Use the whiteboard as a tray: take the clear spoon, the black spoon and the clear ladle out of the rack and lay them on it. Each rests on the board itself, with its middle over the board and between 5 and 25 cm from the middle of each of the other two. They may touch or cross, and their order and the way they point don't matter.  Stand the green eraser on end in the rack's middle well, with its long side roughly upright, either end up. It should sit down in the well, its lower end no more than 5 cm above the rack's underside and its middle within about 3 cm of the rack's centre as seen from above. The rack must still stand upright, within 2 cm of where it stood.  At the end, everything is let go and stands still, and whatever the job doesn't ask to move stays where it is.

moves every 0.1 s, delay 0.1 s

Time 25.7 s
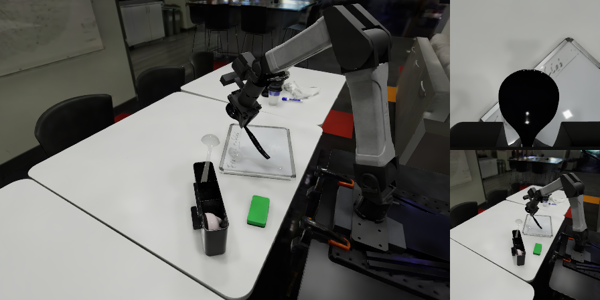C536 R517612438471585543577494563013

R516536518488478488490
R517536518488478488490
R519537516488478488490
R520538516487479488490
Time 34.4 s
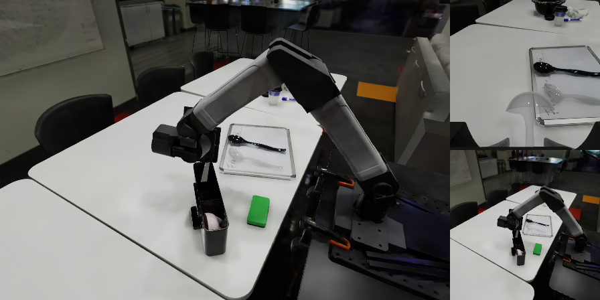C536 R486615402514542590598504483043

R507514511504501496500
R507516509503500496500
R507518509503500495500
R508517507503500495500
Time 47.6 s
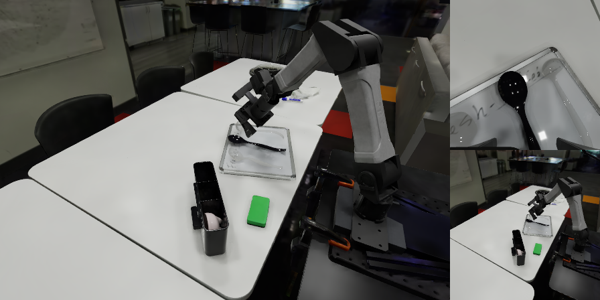C536 R529625451467577555567478571075

R497497466505522509500
R496497466505522509500
R496497466505522510500
R497497466504523510500
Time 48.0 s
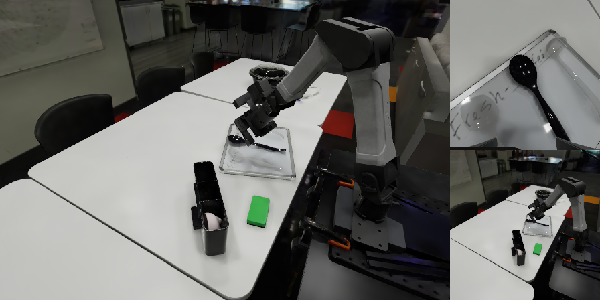C536 R529627437475575561578479558074

R498498465504523510500
R498499464504523510500
R498500463504523510500
R499502462503523510500
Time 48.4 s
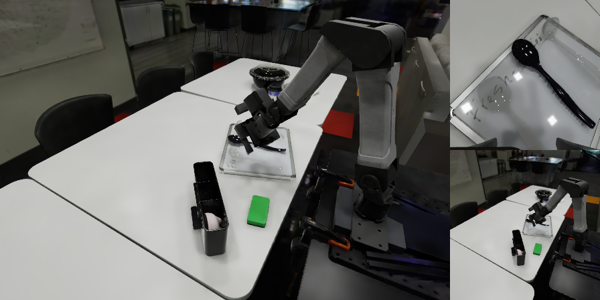C536 R529628424483574566588481544074

R500502461503523510500
R501503461503524509500
R503504458502524508500
R507507456500524507500
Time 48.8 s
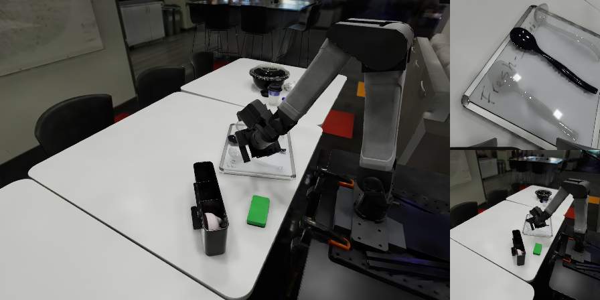C536 R527628411490571570595487528074

R511509454499524506500
R514510453499524505500
R515510452499524505500
R516510452499524504500
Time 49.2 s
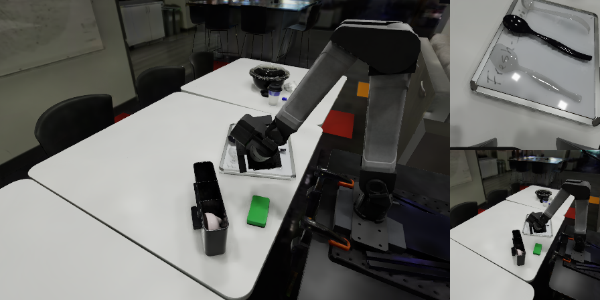C536 R526630397497570571599493511074

R516507468500520503500
R516508473500519502500
R512508476500518503500
R508509475500517502500
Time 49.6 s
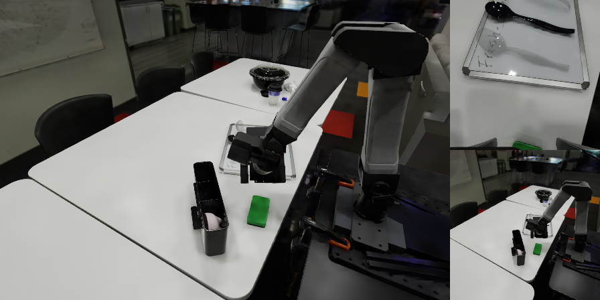C536 R528631386506571571600496495074

R505510476500515502500
R506510481500514501500
R508508485500512500500
R507507488500510500500
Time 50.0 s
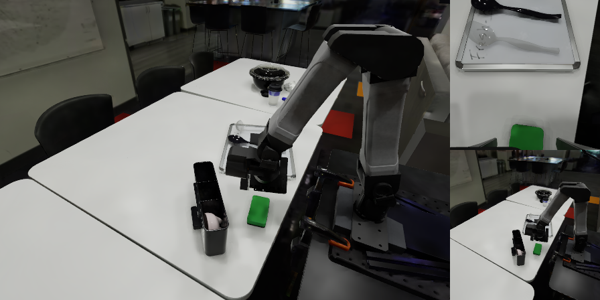C536 R528633379511571569599499485074

R505508491500508500500
R503510492500508500500
R502512492500507500500
R501513492500507500500
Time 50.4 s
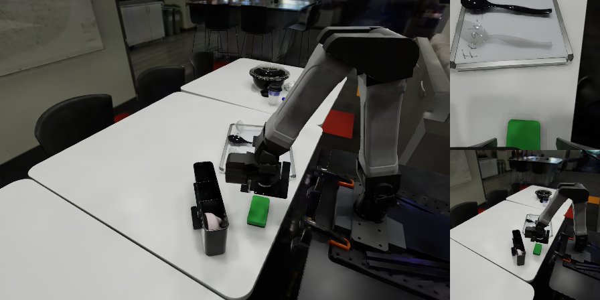C536 R529634377515571569598501479074

R502511493500506500500
R502509495500505500500
R501507496499504500500
R501506496499503499500
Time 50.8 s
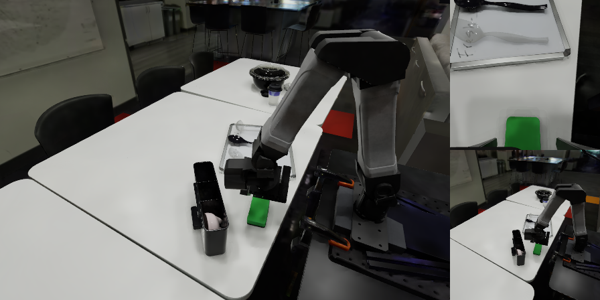C536 R529636376516571569597502475074

R501506496
R502506496
R502505496
R502504497
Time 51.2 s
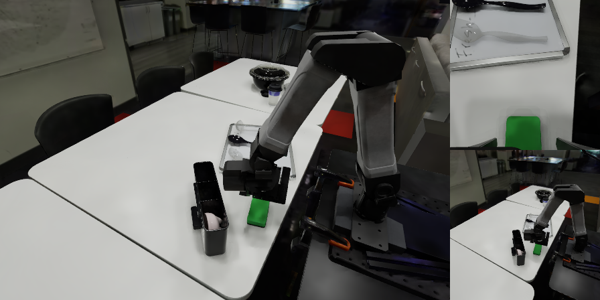C536 R529636375518571569596501473074

R500502498
R499501498
hold
hold
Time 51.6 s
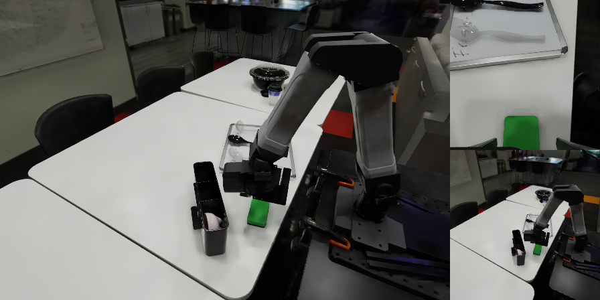C536 R529637375519571568596501473074

hold
hold
hold
R498507500498500501500
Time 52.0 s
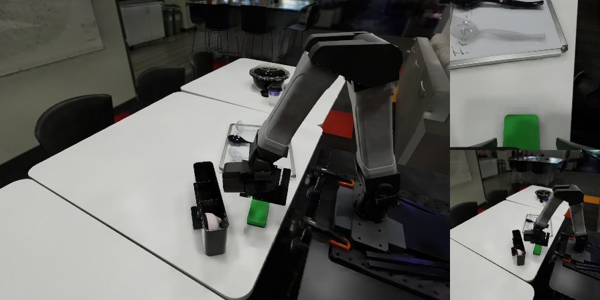C536 R529637375519571568596501472074

R496514500497500501500
R496514500497500501500
R493514501498499503500
R489512502499499504500
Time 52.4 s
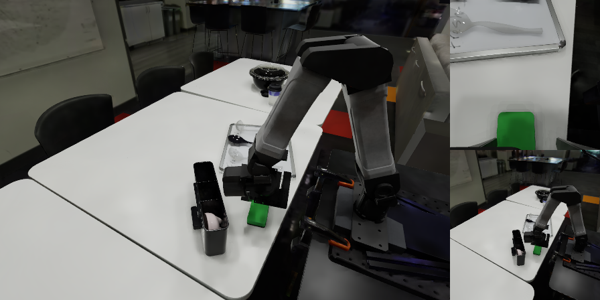C536 R531640374521572566596497472074

R489513503500499504500
R492510503500499503500
R491508503500499504500
R491510503500499503500
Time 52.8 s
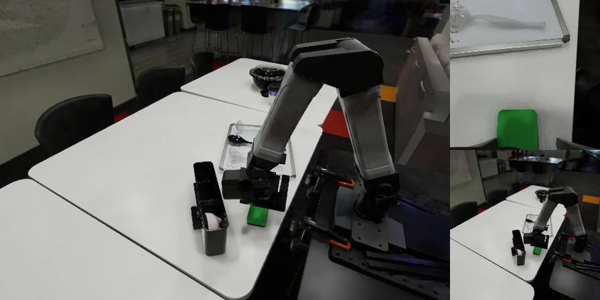C536 R530643374520573565596498472074

R492512502
R493514502
R498513501
R501509501
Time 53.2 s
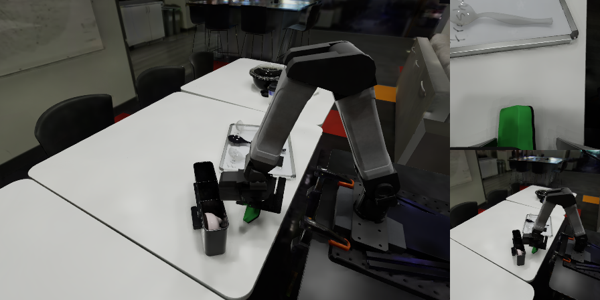C536 R527646374519573566596500472074

R498504502
R496502502
R497502503
R497502503
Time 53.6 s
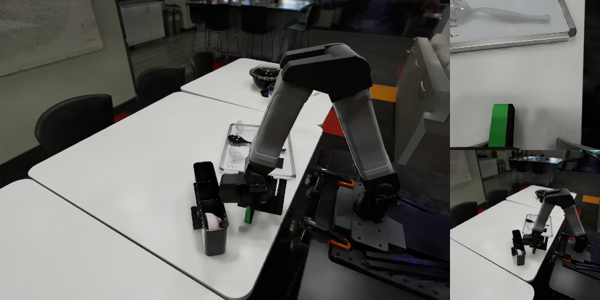C536 R528647374520573565596499472074

R497502502
hold
R502501501
R503501501
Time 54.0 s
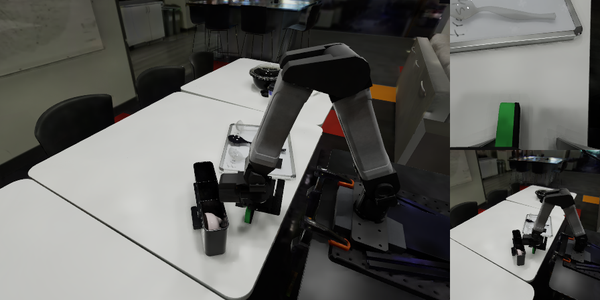C536 R526647374517573566596501474074

R504500501
R504500500
R504500500
R502500500
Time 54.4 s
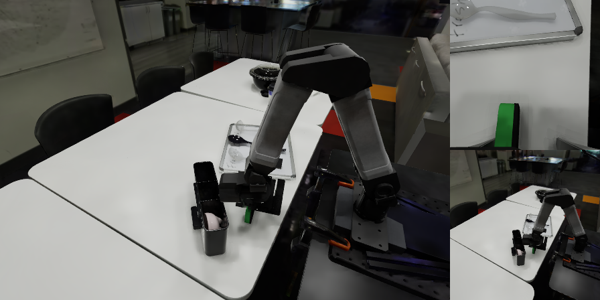C536 R527647374517573566596501474074

hold
hold
hold
R501500500500501500460
R501500500500501500460
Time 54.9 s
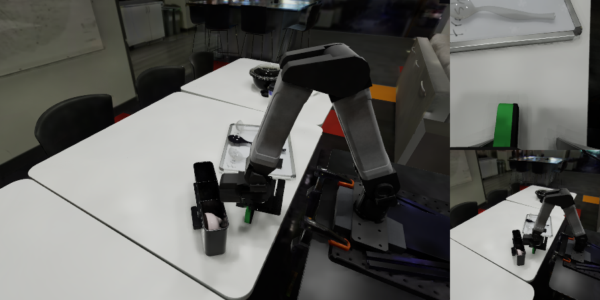C536 R527647374518573566596500474067

R501500500500501500460
R501500500500500500462
R501500500500500500482
R501500500500500500483
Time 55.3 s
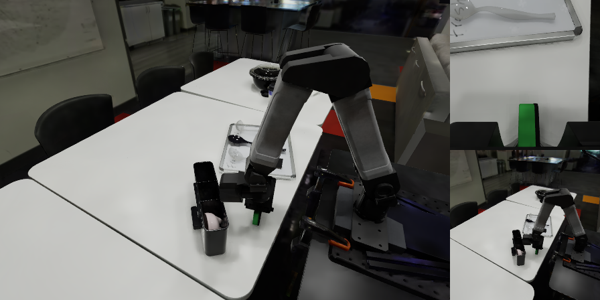C536 R527647374517573566596501473018

R501500500500500500483
R501500500500500500483
R496490500500500502490
R491481501501500504490
R493470508500497502490
R496460515500494500490
R494468528500489499490
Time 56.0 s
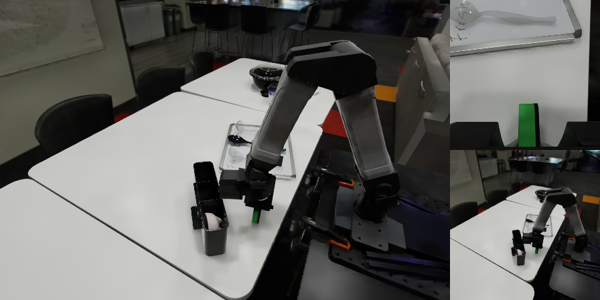C536 R526644375516574566596502474017

R493482536501484498490
R491494538501481497490
R482498539501479500490
R472497537502478504490
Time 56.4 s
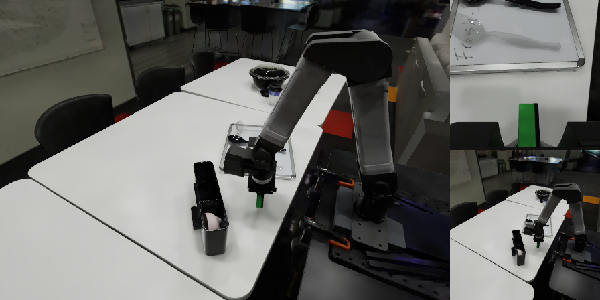C536 R529640385514574565598497482017

R470496531502481505490
R474502523503482504490
R478507517502483503490
R483510513502485503490
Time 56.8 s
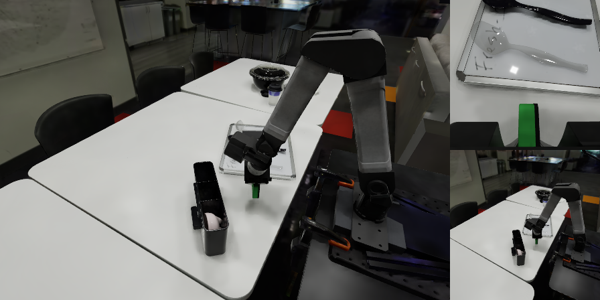C536 R524640394503574567600498497017

R486509511502487503490
R485505511502489503490
R484501509502492504490
R486501508502494504490
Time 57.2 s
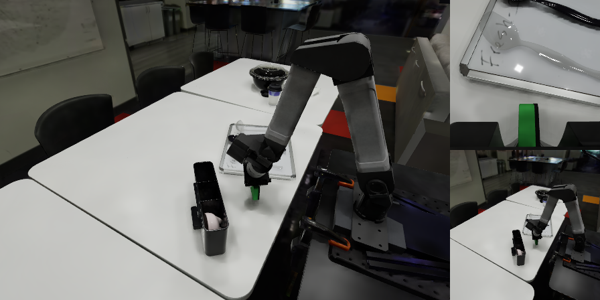C536 R524645396497575566600498508017

R488503506502496504490
R490506504502497503490
R492506503502497502490
R492502503502498502540
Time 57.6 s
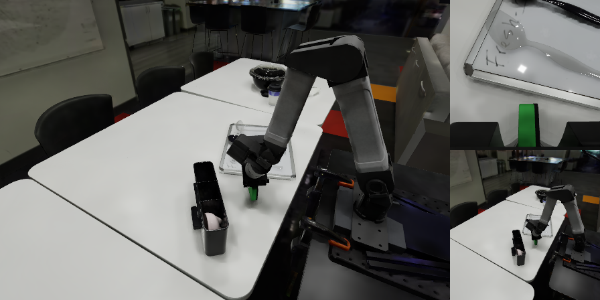C536 R522647397494575566599499511017

R492499503502498503540
R493499503502498502540
R493498502502498502532
R493498502501498502513
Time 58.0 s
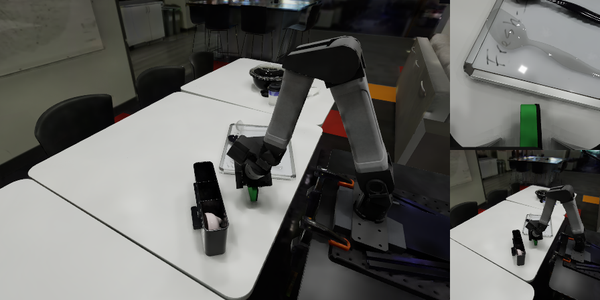C536 R522647397493574567599499511063

R494498502501498502508
R494499502
R496499501
R498500500
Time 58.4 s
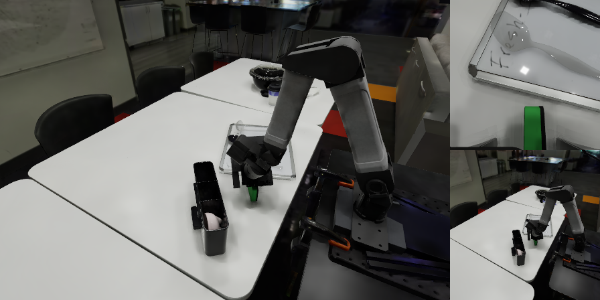C536 R521647398491574567599500512074

hold
hold
hold
hold
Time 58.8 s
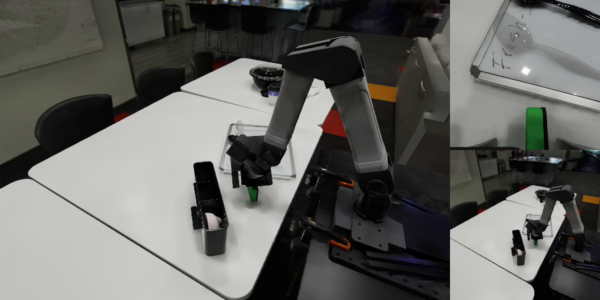C536 R520647398490573567599501513074

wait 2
R502497497504501500500
R503494494508501500500
R505490489516502501500
R503485488522503503500
R500484495521505505500
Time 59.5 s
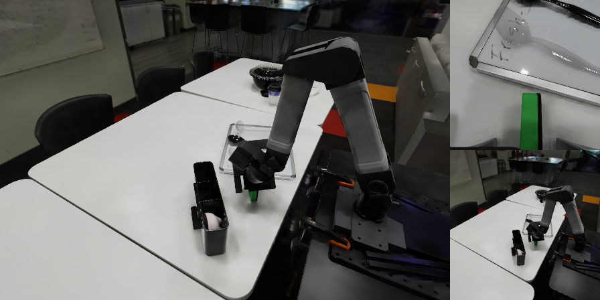C536 R523647393490570571599498516074

R499484501521507506500
R499486503520508507500
R501488501519507506500
R501489498517506506500
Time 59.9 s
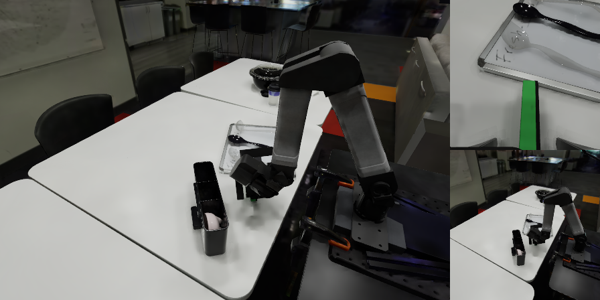C536 R523646390489557581599497515074

R500489502514506506500
R499489502513506506500
R500491501513506506500
R500493498513505505500
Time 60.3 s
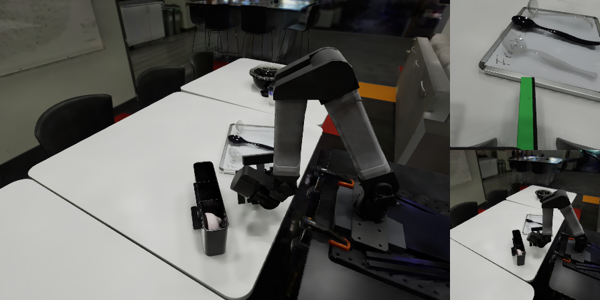C536 R524645388490548587599497513074

R500493499511504505500
R499491502509504505500
R497490504507504505500
R497492504506504505500
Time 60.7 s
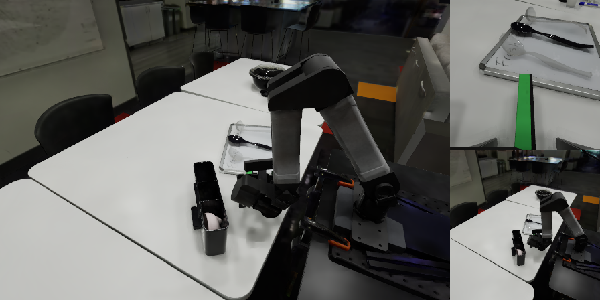C536 R525645387491542590599497512074

R497493503505503504500
R497494502504502503500
R497494502503502503500
R497496501502501502500
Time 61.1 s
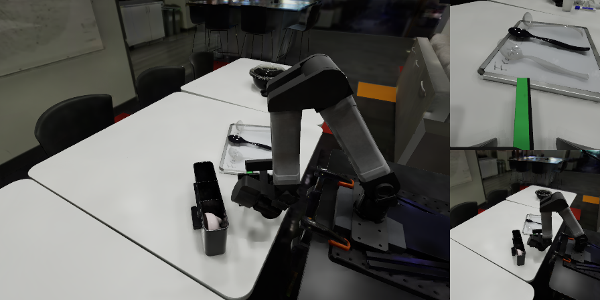C536 R525644388492539592600498510074

R496497501
R497498500
R497499500
R498499500
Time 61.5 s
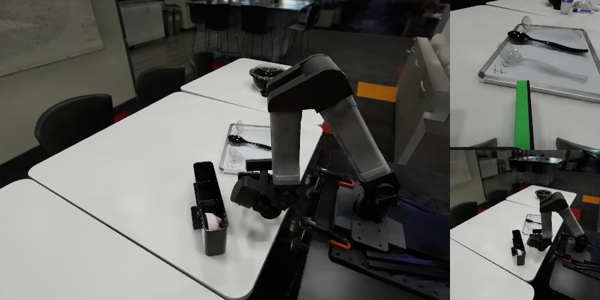C536 R524644388492538592600500509074

hold
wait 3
R499500500500500500460
R499500500500500500460
R500500500500500500460
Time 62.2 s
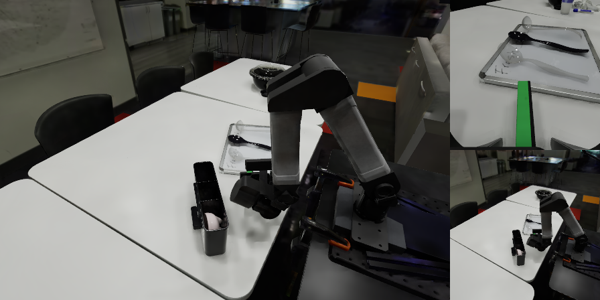C536 R524644388492538592600500509050

R501500500500500500461
R501500500500500500482
R501500500500500500483
R501500500500500500484
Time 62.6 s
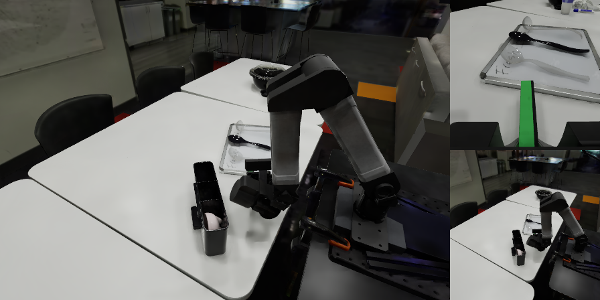C536 R524643388492538592600500509017

R501500500500500499484
R497489500500500501490
R493478501500500503490
R501458498496499501490
R513444495492499498490
R525451489484498494490
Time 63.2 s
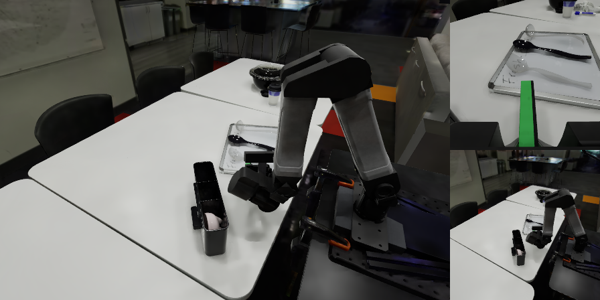C536 R521634388489537592599506509017

R532467484477496490490
R534486481471495486490
R530493479467494485490
R517492477466493487490
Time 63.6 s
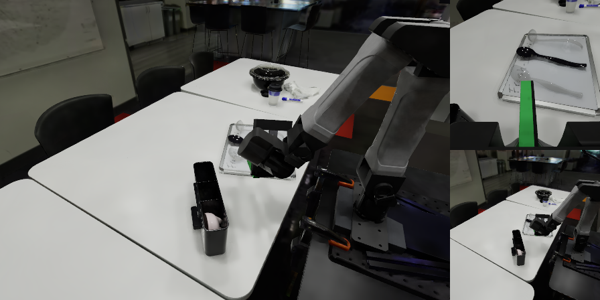C536 R524616386485551585599511511017

R505488475466492490490
R498486473466491492490
R495486472465491493490
R492485472465491494490
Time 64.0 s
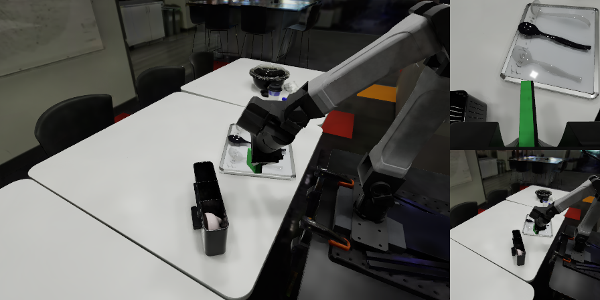C536 R522609382484573566599511512017

R489485472465490495490
R485488472465490495490
R484490471465490494490
R483489470465490494490
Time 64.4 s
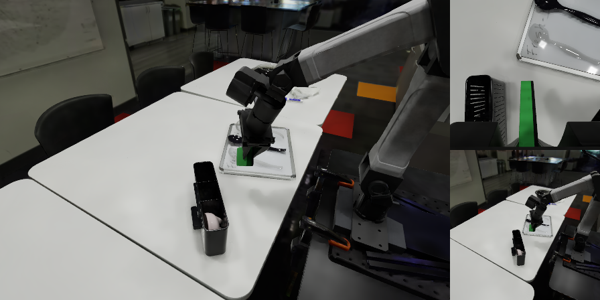C536 R514601379479588542598516515017

R481486471465491496490
R481484471465491497490
R481483472464492497490
R481482472464492497490
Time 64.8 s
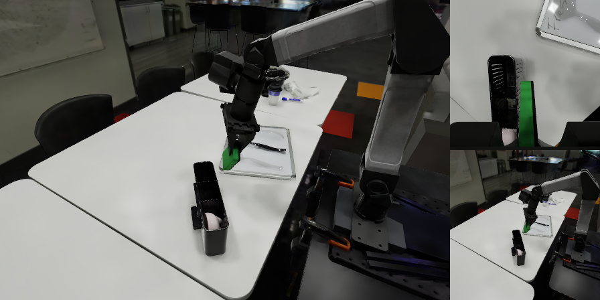C536 R504595374477596515596520517017

R480481472464492497490
R485490475468494494490
R490498479473495492490
R496505482478497490490
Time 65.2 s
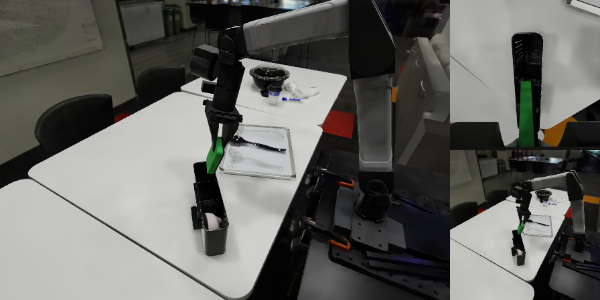C536 R495590370477597487595525518017

R499506486482498490490
R500504489485499492490
R501504492489499493490
R501506494491499494490
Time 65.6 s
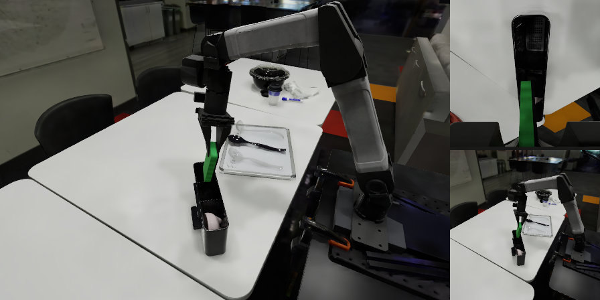C536 R492591367485595474597520516017

R501508495492499494490
R500510496493500493490
R500509497493500494490
R502506497494500496490
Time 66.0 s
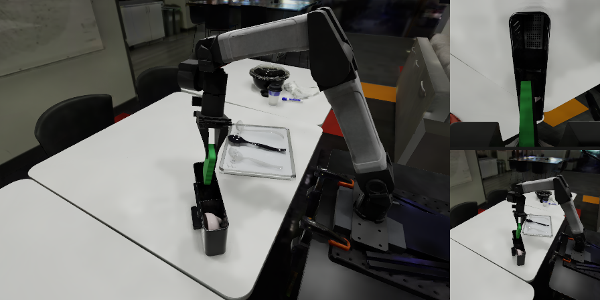C536 R491593367489595471597516516017

R503504496495500497490
R503502496495500497490
R502502497495500498490
R502502497495500498490
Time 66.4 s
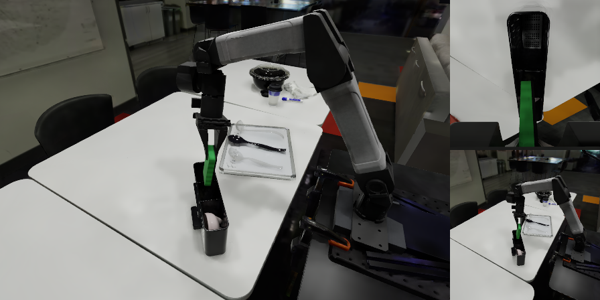C536 R491594367490595470598515516017

R501503497496500498490
R501502498497500499490
hold
hold
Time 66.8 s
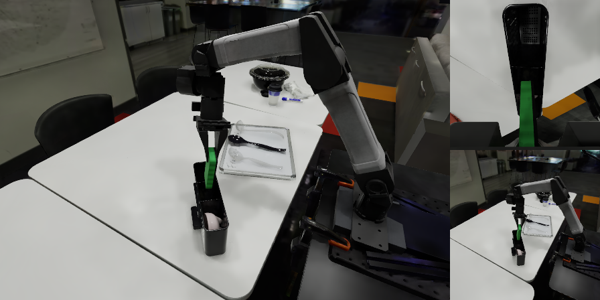C536 R492594366492594467598514515017

hold
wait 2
R499506501500500499490
R499512500500500498490
R498518500499500496490
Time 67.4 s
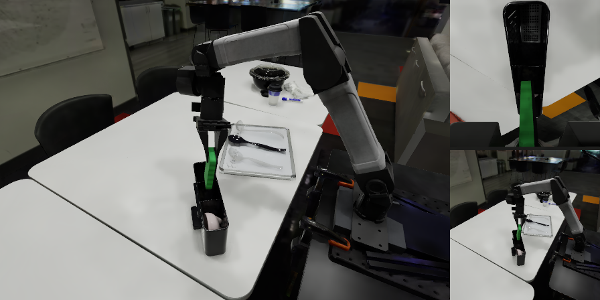C536 R492594366492594466598514515017

R497522500499500495490
R495526501499500494490
R494526502500500494490
R494529502500500494490
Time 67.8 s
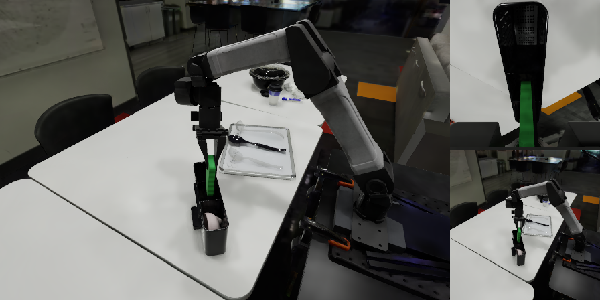C536 R491601366497593463598509515017

R495532502501500493490
R497524501501500495490
R497524501502500496490
R497522501503500498490
